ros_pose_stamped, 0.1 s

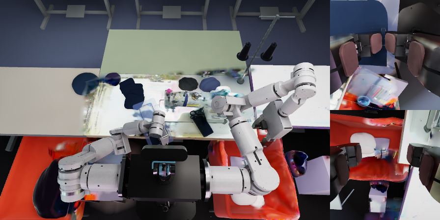R 258 -518 331, -3 -1 -100, 100 2 -3, 101. L 322 34 18, 1 0 -100, -91 -43 -1, 16. Camera -129 -10 1393, 46 2 -89, 2 -100 -1
right_pose: {position: {x: 0.2580, y: -0.5182, z: 0.3312}, orientation: {x: -0.699, y: -0.715, z: 0.015, w: 0.006}}
right_gripper: {position: 0.1010}
left_pose: {position: {x: 0.3222, y: 0.0344, z: 0.0184}, orientation: {x: -0.844, y: 0.536, z: -0.004, w: 0.001}}
left_gripper: {position: 0.0163}

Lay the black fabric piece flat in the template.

right_pose: {position: {x: 0.2579, y: -0.5183, z: 0.3310}, orientation: {x: -0.698, y: -0.715, z: 0.015, w: 0.006}}
left_gripper: {position: 0.0277}
